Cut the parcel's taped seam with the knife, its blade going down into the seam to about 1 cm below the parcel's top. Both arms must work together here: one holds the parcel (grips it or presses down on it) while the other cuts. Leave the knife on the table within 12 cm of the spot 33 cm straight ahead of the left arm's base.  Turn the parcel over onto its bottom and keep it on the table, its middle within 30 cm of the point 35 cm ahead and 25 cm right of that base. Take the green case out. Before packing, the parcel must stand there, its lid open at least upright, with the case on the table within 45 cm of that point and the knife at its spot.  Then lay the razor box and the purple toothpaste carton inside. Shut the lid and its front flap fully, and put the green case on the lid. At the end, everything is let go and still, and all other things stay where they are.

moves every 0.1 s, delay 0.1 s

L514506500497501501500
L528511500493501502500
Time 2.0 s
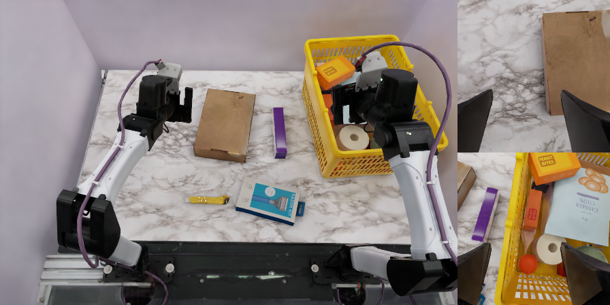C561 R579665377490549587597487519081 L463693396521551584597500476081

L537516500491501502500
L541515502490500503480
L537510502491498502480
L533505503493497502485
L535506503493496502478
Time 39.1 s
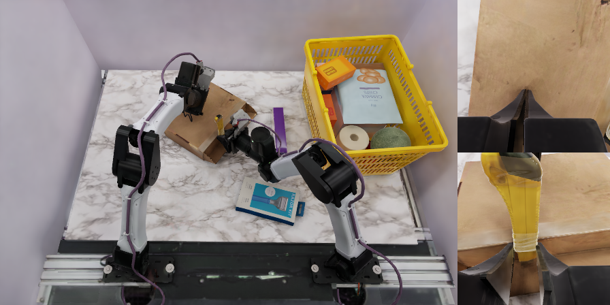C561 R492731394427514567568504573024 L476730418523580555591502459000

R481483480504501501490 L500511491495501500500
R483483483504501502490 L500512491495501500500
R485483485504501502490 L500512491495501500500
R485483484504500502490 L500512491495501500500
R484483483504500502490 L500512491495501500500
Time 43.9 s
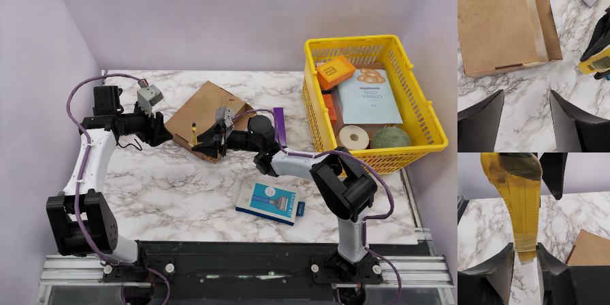C561 R474698366400494506506503600024 L455698376572551547563482424056

R495509491496481500490 L512453460523517487500
R496511492496482500490 L517456462522517488500
R496510494496483499490 L520460462521516489500
R498512498496487499490 L515463471519512491500
R499513498495489498490 L515465477518511493500
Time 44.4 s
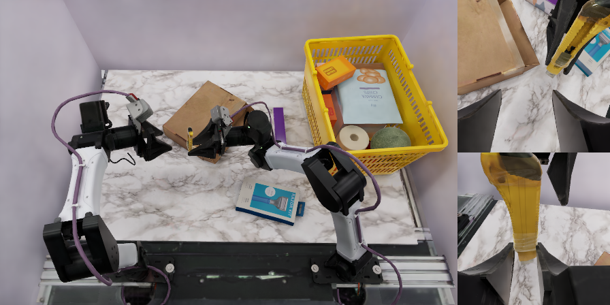C561 R471696361402490483482500598024 L457692364584534542548486414059

R499513500495491497490 L515467484517510494500
R498514502495492497490 L516470487517509495500
R499514503494493496490 L516471488516509496500
R499515504494494496490 L516470488516508496500
R499516505494495496490 L514468489515507496500
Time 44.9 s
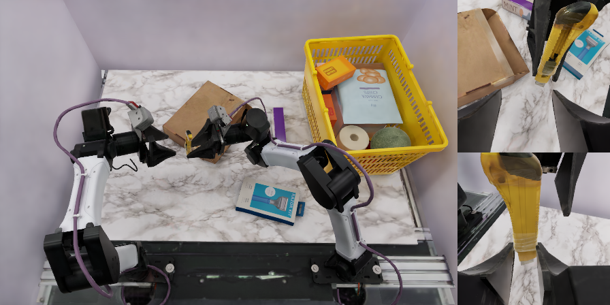C561 R470695358405489471471498596024 L461690360589527538542489410059

R499516506494496496490 L513471489514507496500
R499516506494496496490 L513471489513507496500
R499516507493497496490 L511472489512506497500
R499516508493498496490 L509473490511505497500
R499517509493500495490 L506473490511504498500
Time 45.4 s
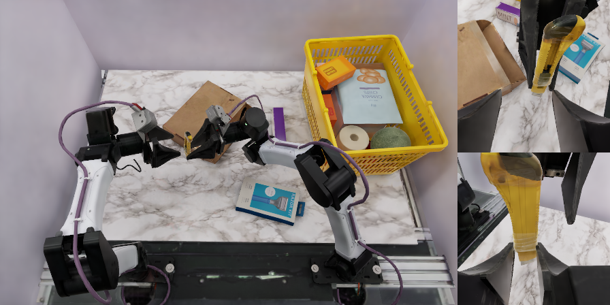C561 R470695357407489464464497593024 L465689359591523535537492408059

R500517510493501495490 L504474491510504498500
R500517510494501495490 L504475491510504498500
R500517511493502495490 L504475491510504498500
R499516509493501495490 L504476491510503498500
R500513507494501496490 L503477492509503498500
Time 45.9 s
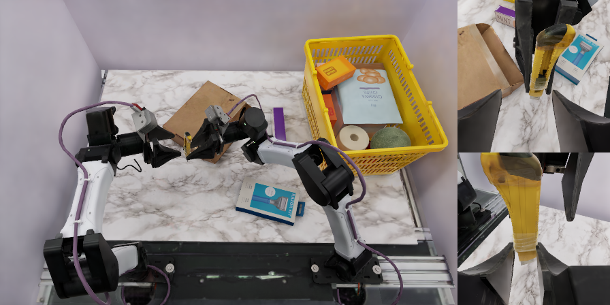C561 R470696357408489463463499593024 L465687359592521534536494407059

R500507504496501497490 L502483495507502499500
L501493498
R500498500
R500496500 L499500502
R500496500 L499501503
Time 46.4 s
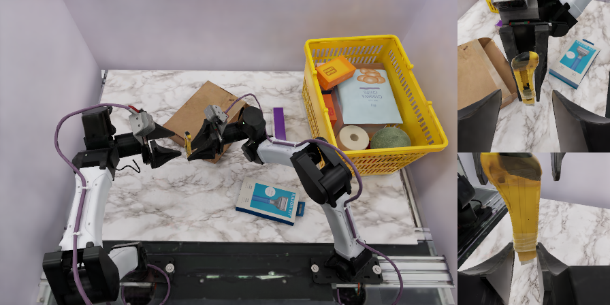C561 R470700359407491465464506593024 L466682356593517533533501406059

R500496500 L499501502
R500496500 L499501502
R500496500 L499501502
R500496500 L499501502
R500496500 L499501502
R500496500 L499501502
R500496500
R500496500
R500496501
R500496500
R500496500
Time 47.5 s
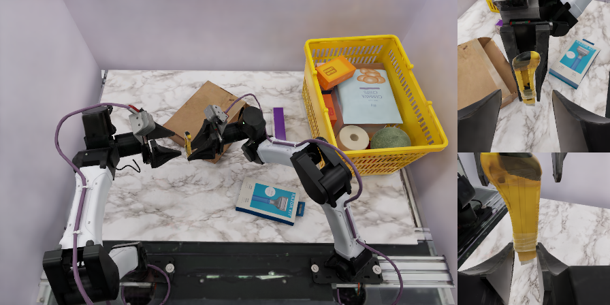C561 R470700359407491465464506593024 L466682357593517533533500406059

R500496500
R500497501
R500497501
R500497500
R500497500
R500497500
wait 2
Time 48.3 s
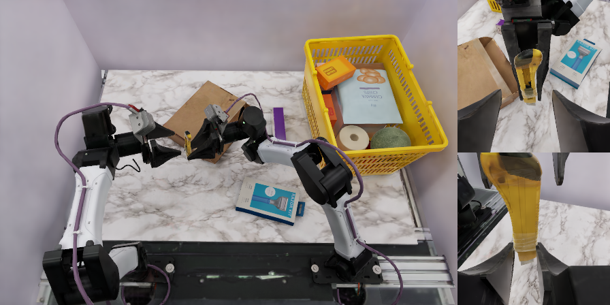C561 R470699359407491465464505593024 L466682357593517533534501406059

hold
hold
L509502504
L518504508499500499500
L525506512
L527511514498499498500
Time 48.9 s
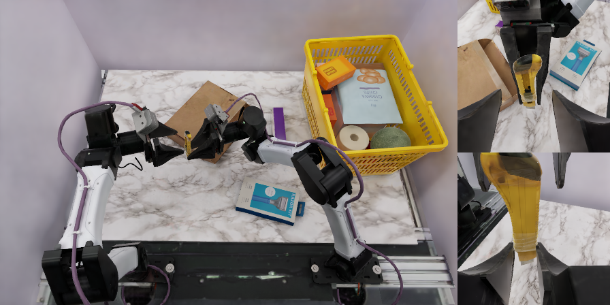C561 R470699359407491465464505593024 L469682358593517532533501405059

L516512513497497498460
L507510510498496499460
L500506507499496499460
L499506502499498499472
L499506502499498499472
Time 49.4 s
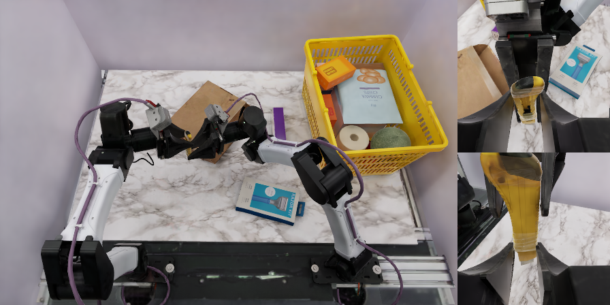C561 R470699359407491465464504593024 L475683360593517531532500405029

L499506502499498499472
R500501501499500500526 L499506502
R499501500500500500526 L499505501
R499501500500500500525 L499505500
R499502499
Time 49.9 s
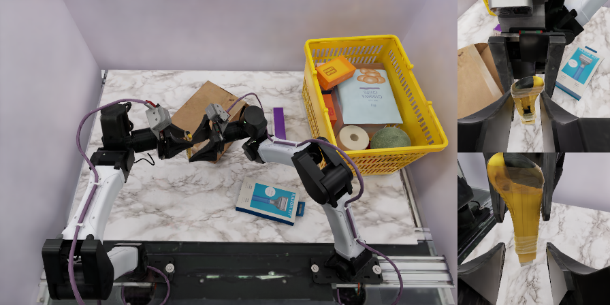C561 R470699360407490466465504594048 L475685361593517533534498406029

R500502498
R500502498 L501498499
R500502498 L501498499
R511503503 L489496494
R523505507 L478494490
R525509505499502497500 L472503495496497504490
R524514500497504493500 L474509500491493508490
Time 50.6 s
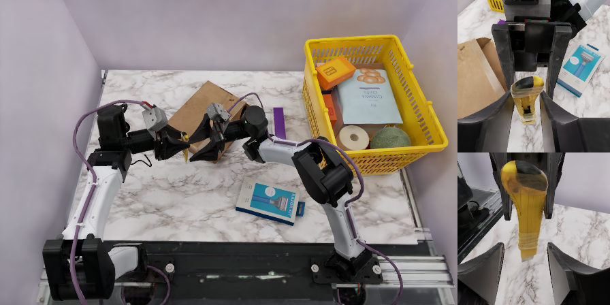C561 R472698361406490466466502594049 L471686361592518536537496407029

R519518493496505489500 L479513505488492512490
R513516489498506488500 L478521510484490514490
R510519490498508486500 L473529512481487516490
R510526490497509484500 L471531512480486517490
R511534489496510480500 L470529511481486517490
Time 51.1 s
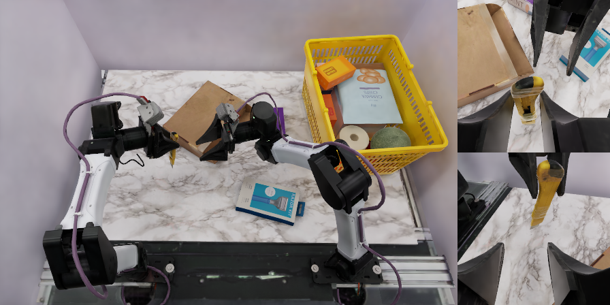C561 R478699361403498475475506597049 L463693364584536541548488413029

R512537487496510478500 L469527512481487517490
R514539485496511475500 L468526512481487518490
R517540484497511474500 L467526512481487518490
R519541483497511472500 L467526511481487518490
R521543482497511471500 L467525510481488518490
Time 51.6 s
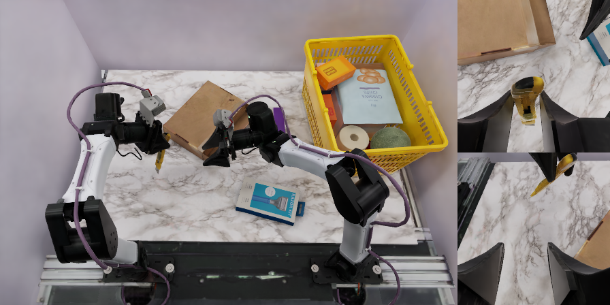C561 R481705359402519490492510599049 L454704370568561542564481425029

R522543482497511470500 L467525510481487518490
R523542482497511470500 L467524509481487518490
R524540482497511470500 L468524508480486518490
R525537484498511470500 L469523508480486517490
R525533485499511470500 L469523508480486517490
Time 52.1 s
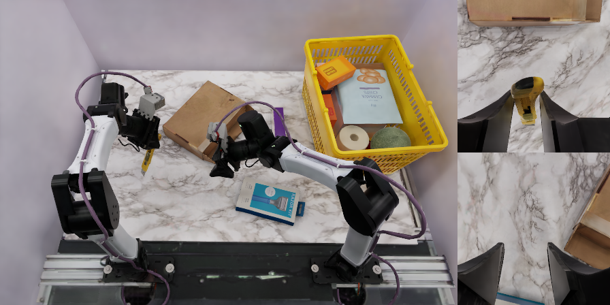C561 R487715355413550503510511599049 L443715376547581535577481439029

R524529487500510471500 L469524507480486517490
R522526489501510472500 L470524506479486518490
R521526490501510473500 L470524505479486518490
R519528491500509477500 L470526504479486518490
R517530492499508480500 L471527502479487518490
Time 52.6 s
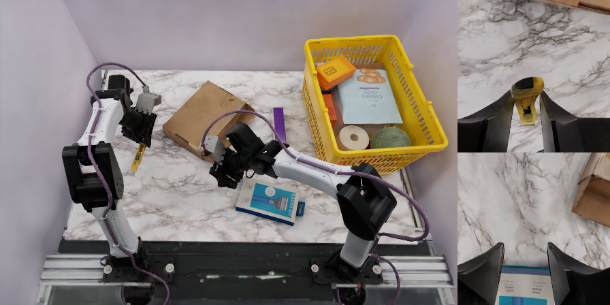C561 R494724350435574514525504597049 L432726383524595521589487456029

R513534494497506486500 L474527500481488517490
R508537495496504491500 L477525499482489515490
R504538495496502494500 L482521496486491513490
R503540493496501496500 L486516496488493510490
R505541492495500497500 L491512494492495507490
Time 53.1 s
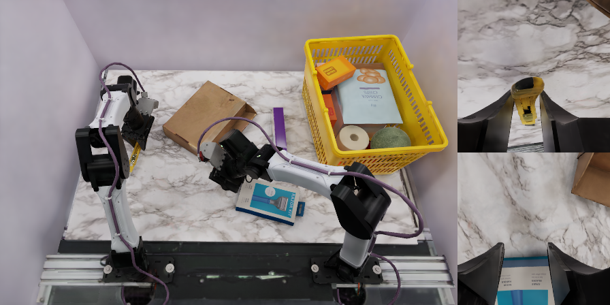C561 R497731351446582519531498595049 L424740386507600505595495470029

R507540490495500498500 L495509496495497505490
R511532489496500499500 L498509495496498503490
R515524489496500500500 L499511496497499503490
R524517487497500500500 L499510495497500502490
R530509487 L500509493496500502490
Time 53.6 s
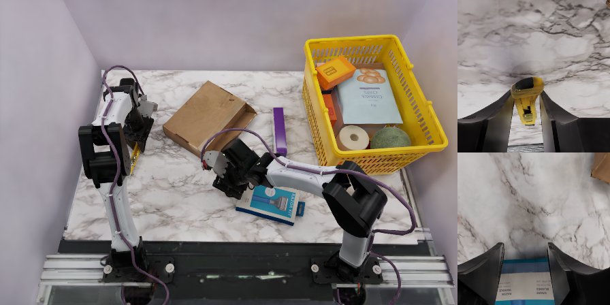C561 R501740348449584517531499595049 L423743387503600503596498473029

R534503486498499502500 L500506493496500502527
R535500487499498503500 L500504493496500502527
R536504484498498502500 L500503492496500502525
R537507481496497501500 L501503492496500501500
R522501484496496500500 L501504492496500501500
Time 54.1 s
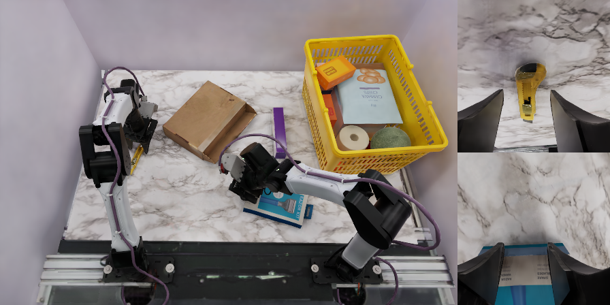C561 R513739345448583521533497594049 L422745387502600503596499473054

R507495488495496500500 L501503493496500501500
R497483489495496500500 L500495493496500500500
R493470491494496500500 L500487495
R490471498492502505500 L500479497
R490478504488509509500 L499473502
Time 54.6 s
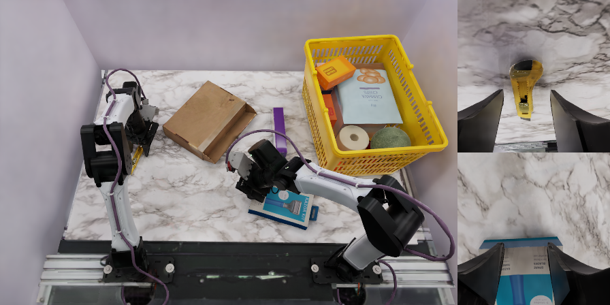C561 R516733345448583521534497594049 L423745384501600498596498472054

R493492507484514512500 L499469505
R495500509480518513500 L499467505503500500500
R493500514480520515505 L506466501506501503500
R487500516480520517505 L514465498508503505500
R484498518481520518508 L522466495512505508500
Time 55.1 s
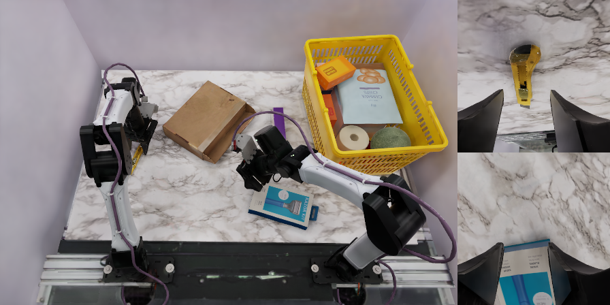C561 R516727351443579523551512585052 L423741383500600495596499472054

R482496520482520519505 L527465495516507509500
R482494521482520520507 L527469498519507510500
R482493521482520520500 L525474502520506510500
R483493522482520520508 L523479503521505510500
R483493523483520520505 L523483503521505509500
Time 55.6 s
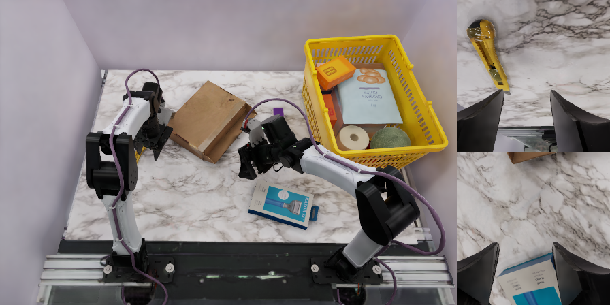C561 R514726360436572527567535565062 L435735376490599504592511462054

R483493524483520520508 L523483503521505509493
R484493524483520520505 L524481505522505508493
R484492525483520520508 L525481505523505507491
R485492526483520520505 L525481504523505507500
R486491527483520521508 L525481503523505506494
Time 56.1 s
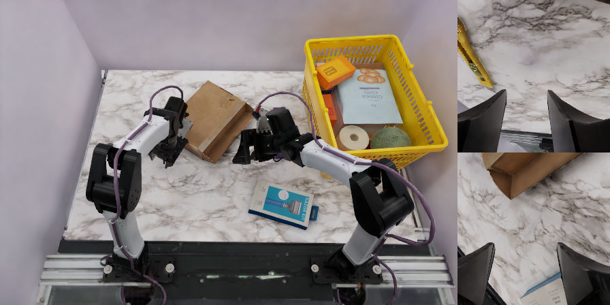C561 R511724369432565535573556539073 L445736369480596518585526454046

R486492527483520521505 L525481504524505505500
R488492527483519521500 L526482503524505504494
R488492528484519521500 L526482502524505503500
R489492528484519521500 L527481503524506502494
R491493529485519521500 L527481503524506502500
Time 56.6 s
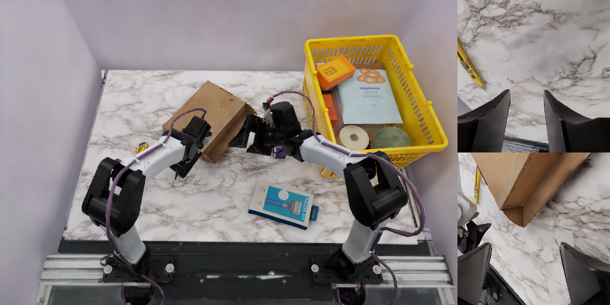C561 R509721378431558543567574509079 L456736362476590536576540449038

R493494529485518522500 L528480503524506501494
R496494531485518523500 L529480503524506500500
R500496531486517524500 L530480503524506499494
R503496531486516525500 L530480504524506498500
R500496522490510520500 L522480508520503497500
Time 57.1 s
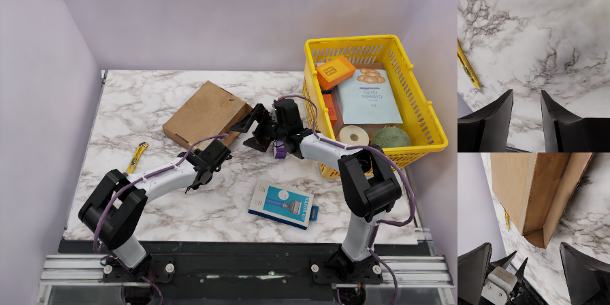C561 R509720389431550552548586482079 L466736357478581554566553447031

R498498511493505514500 L521480510519502496500
R495500502496500509500 L520480512517502496500
R494502498497498506500 L521482510517502496500
R495504497498497505500 L517483509514502496500
R495506496498497504500 L515484510513501496500
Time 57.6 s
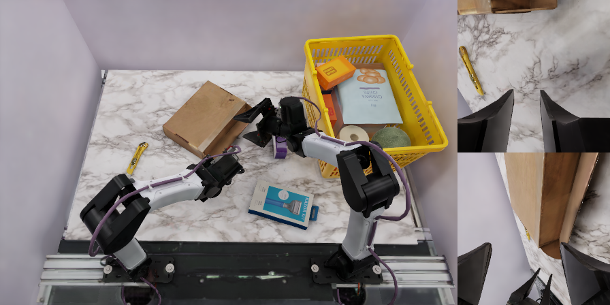C561 R511718394431544557535590473079 L474735355482574565561560449030

R496507497498497503500 L512485511512500496500
R498507497 L513486511511501497500
R500506497 L513487510510501497500
R501503498 L513489509510501498500
R502502499 L513490509510501498500
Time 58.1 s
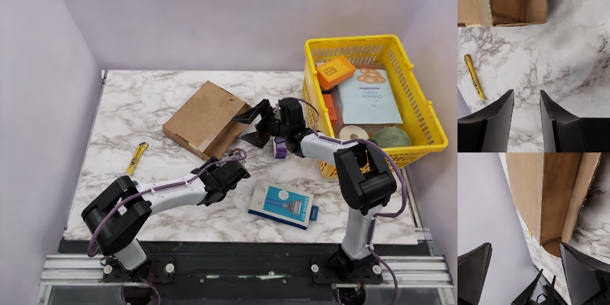C561 R509719393427542554533591473079 L478733356485570570560562450030

R502503499 L511491509509501498500
R502503499 L508492509507500498500
R501503499 L504492509506500498500
R501502500 L503492509506499499500
L503492508506499499500
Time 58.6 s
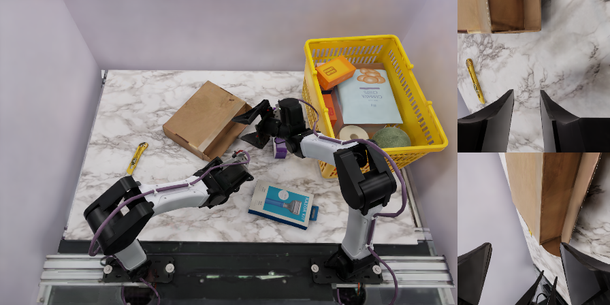C561 R509719393427542554533591473079 L480733356487568573560564451030

L502491508506499499500
L502492507505500499500
L502494505503500499500
L501496503
L501497501
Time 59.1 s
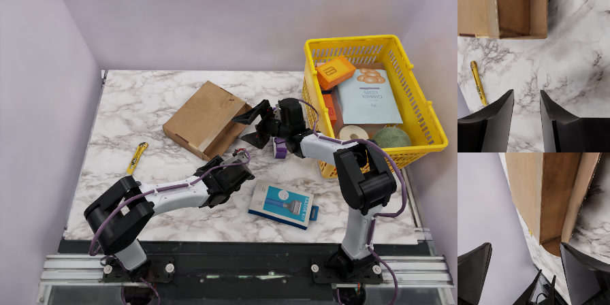C561 R509719393427542554533591473079 L481732358487564575561565455030

L501498501
L501498500
hold
L501498500
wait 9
L501498501
L501498501
L501498501
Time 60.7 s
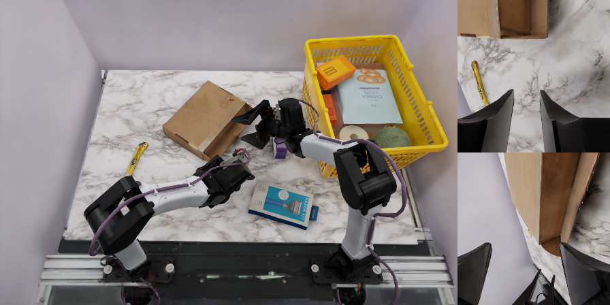C561 R509719393427543554533590472079 L481732358487564575560566455030

L501498501
L512500502503504500500
L522501504506507501500
L530502508509509502500
L534504513512509502500
L523507513509506503500
L519507517509504503500
L517505518509504502500
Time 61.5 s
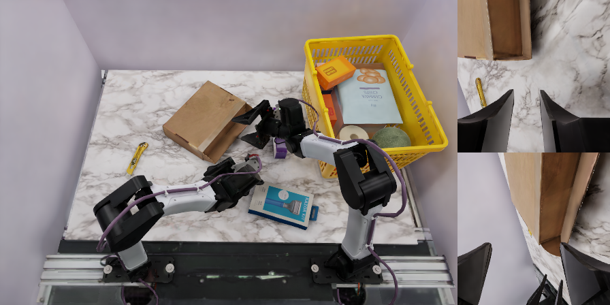C561 R509719393427543554533590472079 L490732359495558581555570454030

L517505519509504502500
L513506514507503502500
L510505513506502501500
L508505513506502501500
L507506513505502501500
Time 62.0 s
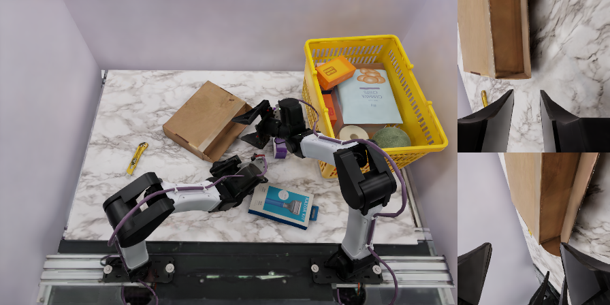C561 R509719393427543554533590472079 L494732364498552585551573456030

L507508513505502502500
L505509512504501502500
L504509513504501502500
L502508512504500501500
L501507510503499501500
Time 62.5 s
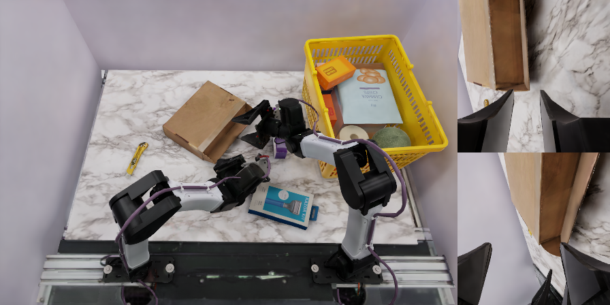C561 R509719393427543554533590472079 L497733366501549587549576457030

L500506508
L498507506
L498507505
L497508505
L497507504
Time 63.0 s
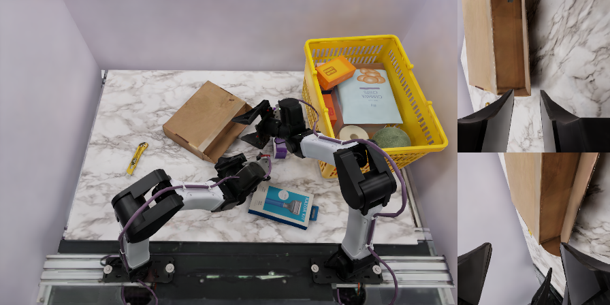C561 R509719393427543554533590472079 L498733368501548588548577458030

L498504503
hold
hold
hold
hold
